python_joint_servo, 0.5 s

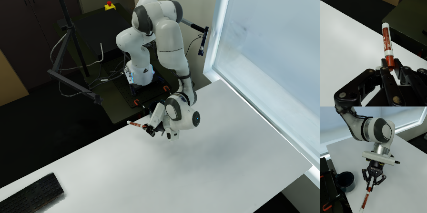R joints 3 27 -12 -125 -29 112 -26, 358 -179 101, -62 -44 -65, -60 80 2, 18. Camera 1019 -500 1237, -52 32 -79, 54 84 -1
arm.servo_j([0.049, 0.477, -0.203, -2.189, -0.511, 1.954, -0.449])
arm.gripper.move(0.018)

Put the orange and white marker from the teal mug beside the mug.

arm.servo_j([0.021, 0.728, -0.207, -2.020, -0.508, 1.980, -0.409])
arm.gripper.move(0.000)
